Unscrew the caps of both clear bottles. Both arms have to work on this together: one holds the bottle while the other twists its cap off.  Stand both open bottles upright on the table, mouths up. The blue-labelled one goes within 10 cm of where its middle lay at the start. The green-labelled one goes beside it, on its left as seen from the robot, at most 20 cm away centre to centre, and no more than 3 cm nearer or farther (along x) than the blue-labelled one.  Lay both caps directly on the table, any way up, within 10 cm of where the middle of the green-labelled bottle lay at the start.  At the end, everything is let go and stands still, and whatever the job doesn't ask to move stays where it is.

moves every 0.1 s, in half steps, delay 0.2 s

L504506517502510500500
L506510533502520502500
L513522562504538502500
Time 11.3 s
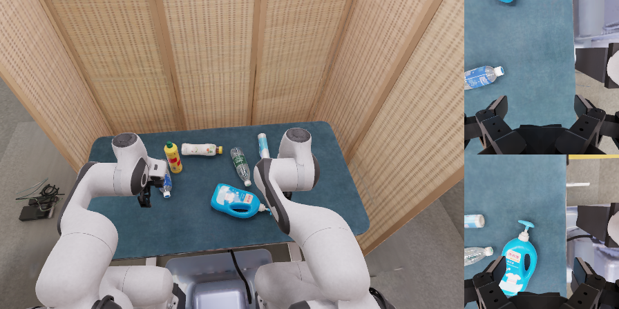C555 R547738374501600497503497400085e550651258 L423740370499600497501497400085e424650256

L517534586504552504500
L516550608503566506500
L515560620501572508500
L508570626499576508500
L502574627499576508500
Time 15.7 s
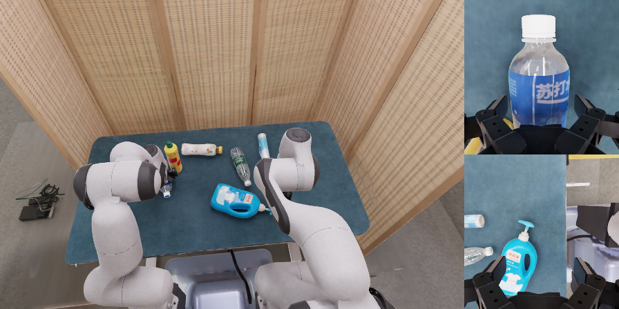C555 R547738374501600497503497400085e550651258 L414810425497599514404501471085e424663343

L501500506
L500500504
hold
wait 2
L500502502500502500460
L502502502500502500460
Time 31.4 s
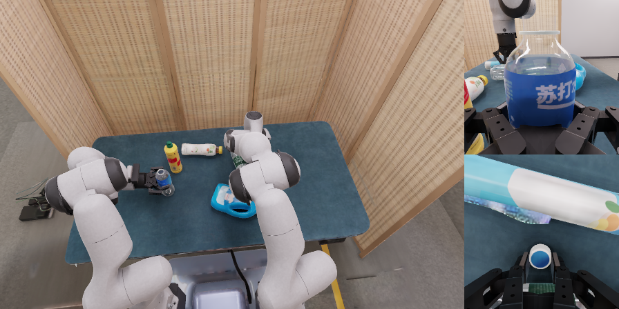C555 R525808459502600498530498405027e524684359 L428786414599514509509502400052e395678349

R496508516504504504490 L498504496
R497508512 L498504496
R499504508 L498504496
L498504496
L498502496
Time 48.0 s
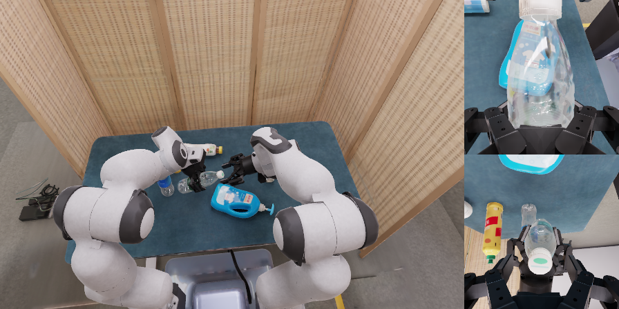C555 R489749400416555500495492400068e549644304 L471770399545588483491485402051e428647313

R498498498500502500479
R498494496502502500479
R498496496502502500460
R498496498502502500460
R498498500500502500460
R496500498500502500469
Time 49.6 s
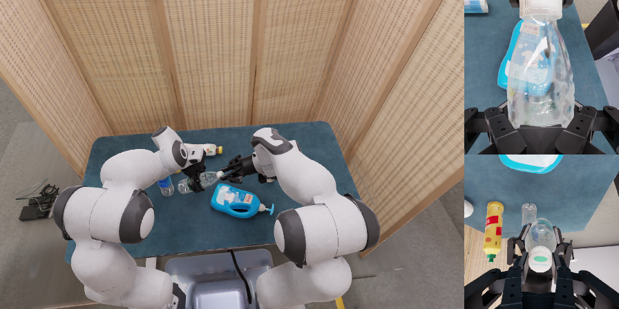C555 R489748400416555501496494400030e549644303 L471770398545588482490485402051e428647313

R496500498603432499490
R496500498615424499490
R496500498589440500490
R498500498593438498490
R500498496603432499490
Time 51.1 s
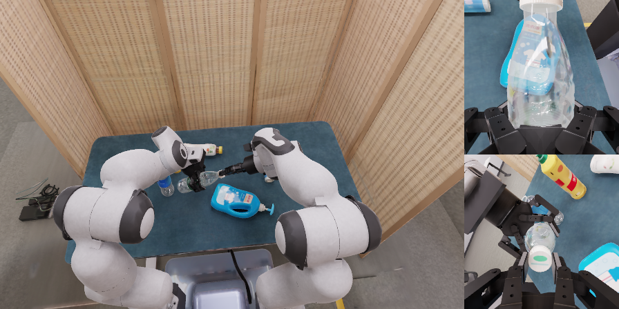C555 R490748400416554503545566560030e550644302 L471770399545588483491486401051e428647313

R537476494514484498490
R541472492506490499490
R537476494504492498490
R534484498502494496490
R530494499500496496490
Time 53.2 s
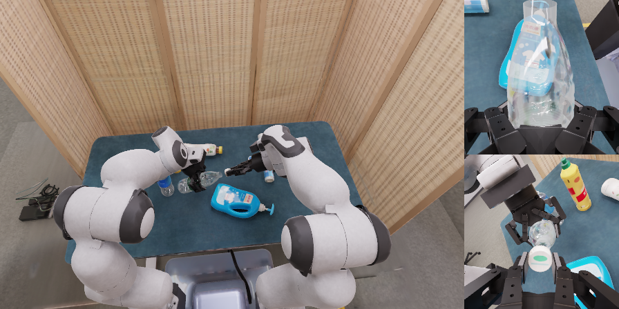C555 R497742399416555501537555574030e552643298 L471770399545588483490485402051e429647313

R498506502
R498504504
R500502504
hold
hold
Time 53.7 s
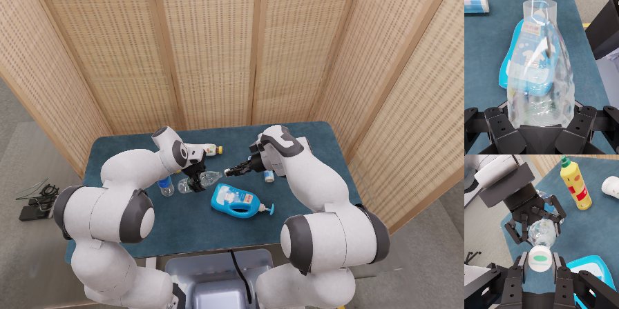C555 R497743399417555500537556574030e552643298 L471770399545588483490485402051e429647313

hold
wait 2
R506510519503494490490 L479492490503496492490
R514522540506490479490 L458484477504494484490
R526544575510482461490 L418470457507490469490
R532564608514476445490 L382460437513486459490
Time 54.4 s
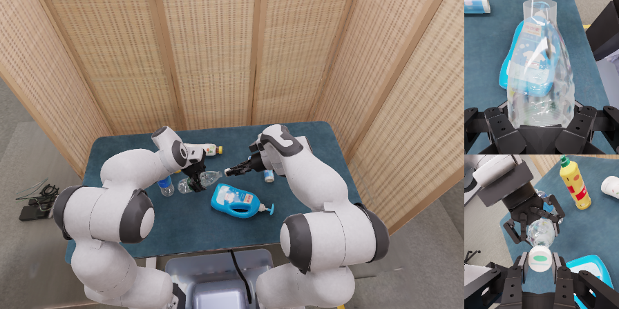C555 R498744400418558499537554576030e551644302 L470769399548586483493485401051e427646311

R538586633515470433490 L349450423516482449490
R538602649518466428490 L334444415518480444490
R538616653518466426490 L329446427519478440490
R538626653518466426490 L329450441519476436490
R535636641518468430490 L333468482519474436490
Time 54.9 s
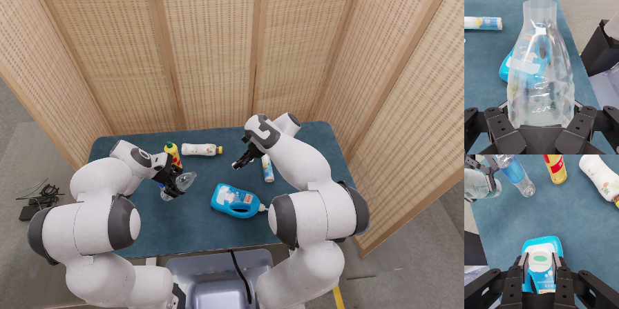C555 R506757420450586494539529587030e544648318 L444761389574567495501491400051e420645304

R532640630517468433490 L335486518519474436490
R527652604516472441490 L351522574514480443490
R523658583516476447490 L363554616512486449490
R516650554512484467490 L382596640509492457490
R512636536508492483490 L398628646506496460490
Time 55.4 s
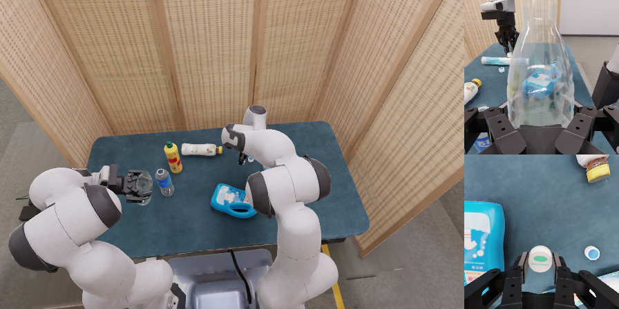C555 R512784439492600496527506596030e533660340 L413751390593531519520500402051e408650313

R512604523507498493490 L425650617505500470490
R512576521506500497490 L444654584504502478490
R508546519 L467634549504504486490
R504526519 L481608526505504492490
R502510516 L491572513504504496490
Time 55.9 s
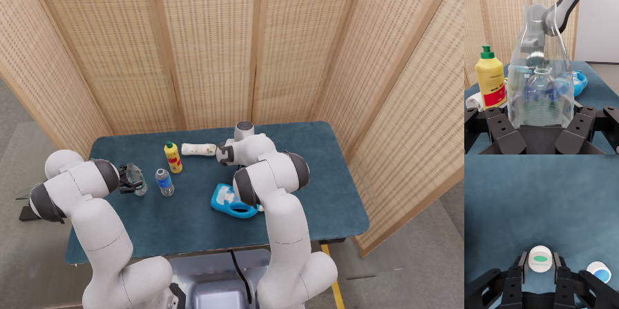C555 R513808441501600498523502597030e527672351 L399774410596512524524497403051e393671342

R502504516 L495548508
R502502516 L497528506
R502502516 L498520504
R502502516 L498516502
R502502516 L500516500
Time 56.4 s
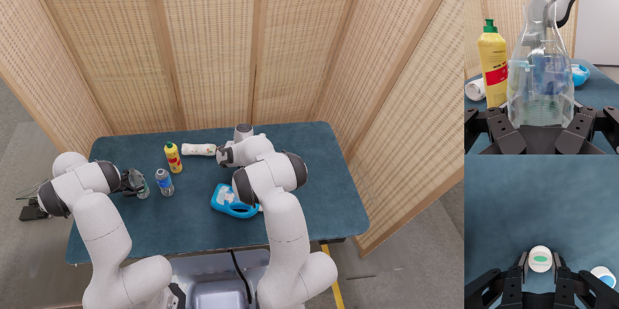C555 R513809442501600498523502597030e526674352 L398783412597511523523497403051e388682349

R502502516 L500516500
R502502516 L500516500
R502502516 L502516500
R502502516 L502516500
R502502516 L500516500
R502502516 L500512500
R502502516 L498508500
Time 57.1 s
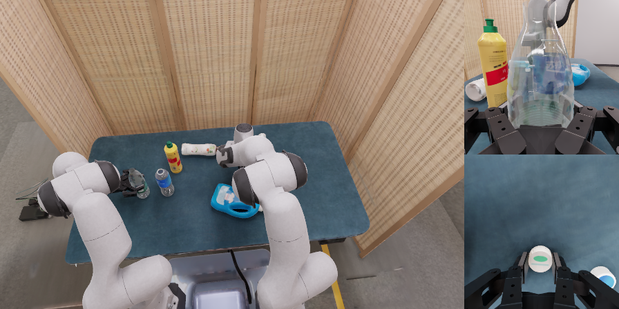C555 R513809442501600498523502597030e526674352 L398784412597510523523499403051e388682349

R502502516 L500506500
R502502516 L500506500
R502502516504500502517 L500506500500500502534
R502502516504500502517 L500506498500500502534
R502502516504500502517 L500506498500500502534
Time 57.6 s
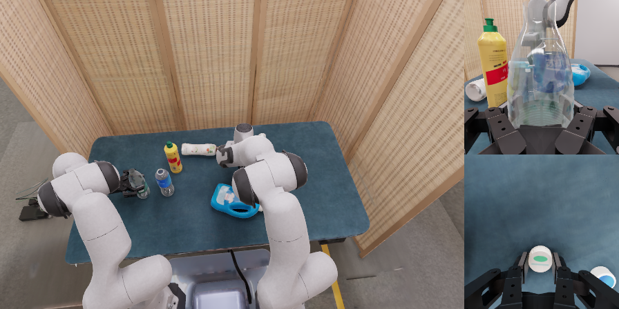C555 R513809442501600498523502597030e526674352 L398784412597509523523499403050e387683349

R502502516504500502511 L500504498500500502527
R505500513 L500500500498500502514
R505498509 L500496500
R504496502 L500494500
R500496500 L502494500
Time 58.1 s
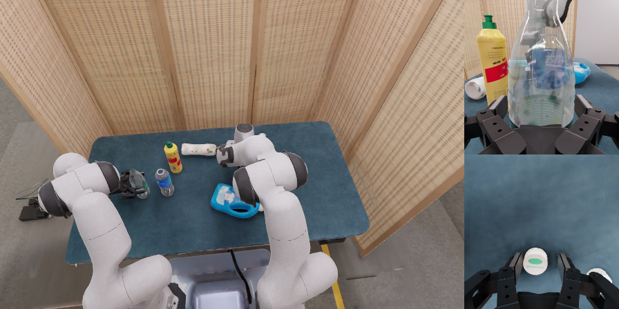C555 R513810444500600499524501597047e527675353 L398786412597510523523499403084e387684349

R498496498 L502494500
R498496496 L502494498
R500496496 L502494498
R500496496 L502494498
R502496496 L502494498
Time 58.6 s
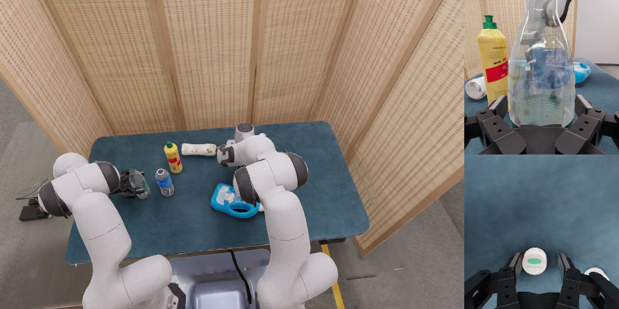C555 R513810444500600499523501597047e527675353 L398785412597510523523499403084e387684349

R502474496 L487484494
R502450496 L471476491
R500406496 L442460482
R503370492 L414444475
R504350486 L401434471
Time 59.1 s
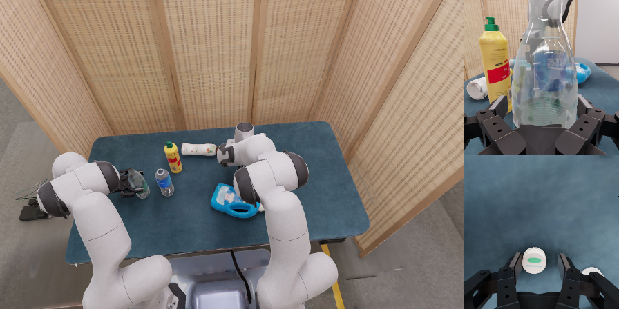C555 R513807445500600501522499598047e528672351 L396783412597512523523499403084e387683348

R506346483 L397430471
R506376479498506500500 L418444475
R507408477496508500500 L440458479
R507454477496508500500 L469478487500504496500
R507486475494506497500 L489490491501506494500
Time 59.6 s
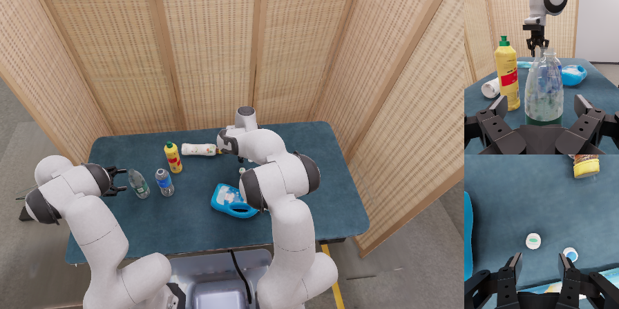C555 R512781447499600502520498598047e531663344 L379772408596513525525499403084e383680343

R509502477494506497500 L499496492501506494500
R509506477494506497500 L501498492501506494500
R506504479496506498500 L499500492500506496500
R506502481496506498500 L499500492500504496500
R506500485496506498500 L499502494
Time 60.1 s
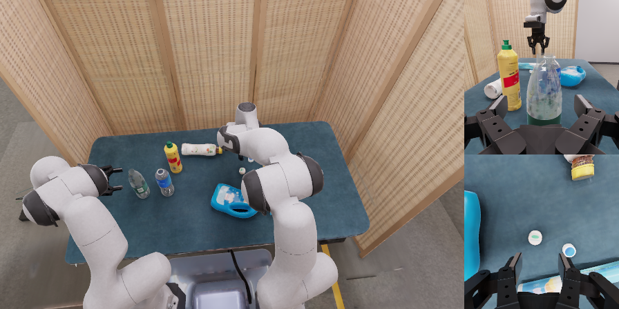C555 R513779446499600501521499598047e532661341 L378771408596512524524499403084e381680343

R503496488 L496504496
R501494492 L496506498
R498494496 L494506497
R498494496 L494502497
R498496498 L496500498
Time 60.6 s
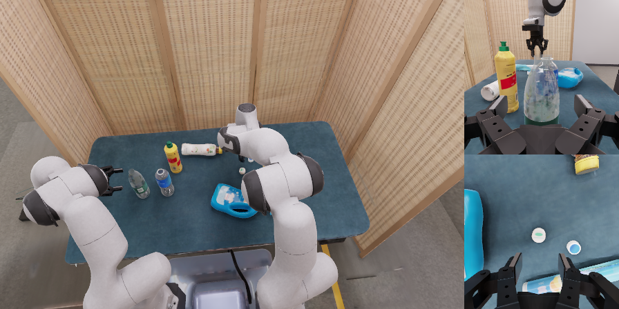C555 R514780444500600499524501597047e532661341 L378771407597511522523499403084e381681343

hold
hold
hold
hold
hold
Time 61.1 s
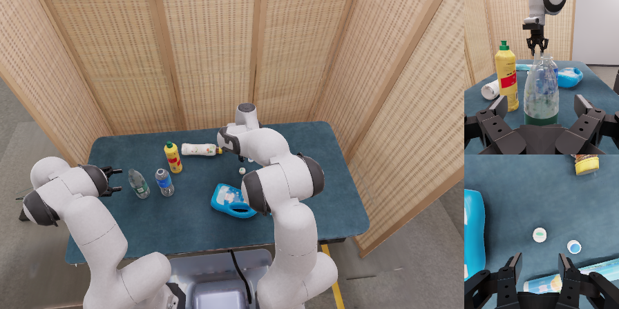C555 R513779443500600499523500597047e532661341 L377771407597511523523498403084e381681343

hold
hold
hold
hold
hold
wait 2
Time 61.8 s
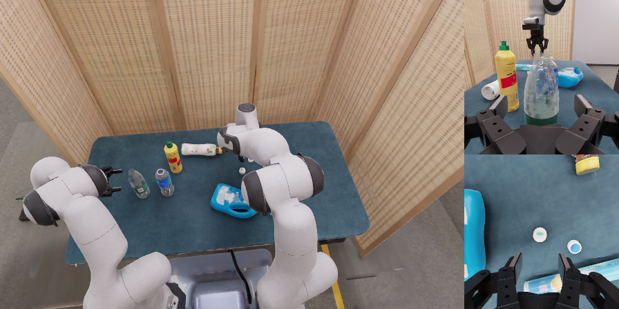C555 R513779443500600499524501597047e532661341 L377771407597511523523499403084e381681343

hold
hold
hold
hold
hold
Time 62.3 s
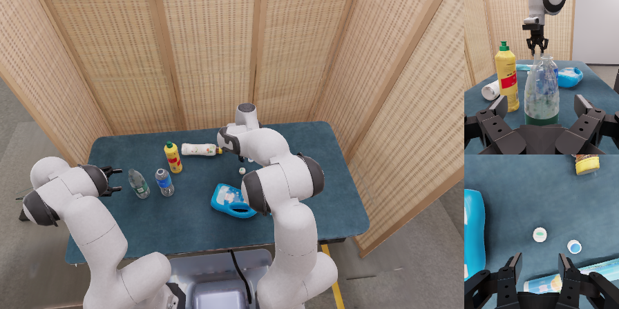C555 R513779443500600499524501597047e532661341 L377771407597511523523499403084e381681343

done
